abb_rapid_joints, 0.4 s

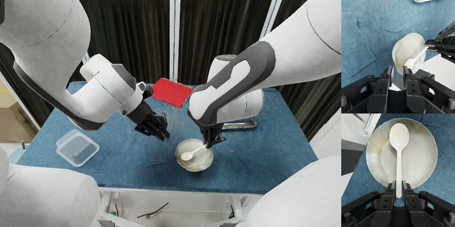R joints 30 -14 -13 -166 0 148 -146, 307 -141 103, -10 2 -99, 87 48 -7, 10. L joints -3 -13 -18 -161 -66 133 -2, 303 24 145, -13 -61 -78, -13 -77 63, 18. Camera -129 4 686, 71 -1 -71, 1 -100 2
T_ROB_R: MoveAbsJ [30.1,-13.7,-13.1,-165.6,0.0,147.6,-146.3], vmax, fine, tool0;
T_ROB_R: g_MoveTo 9.7;
T_ROB_L: MoveAbsJ [-2.9,-12.6,-18.1,-160.7,-66.1,132.8,-2.1], vmax, fine, tool0;
T_ROB_L: g_MoveTo 18.4;

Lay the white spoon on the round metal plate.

T_ROB_R: MoveAbsJ [31.5,-11.0,-13.7,-165.6,2.5,150.2,-148.0], vmax, fine, tool0;
T_ROB_R: g_MoveTo 0.0;
T_ROB_L: MoveAbsJ [-3.0,-12.4,-18.1,-160.7,-66.0,132.8,-2.1], vmax, fine, tool0;
T_ROB_L: g_MoveTo 18.5;
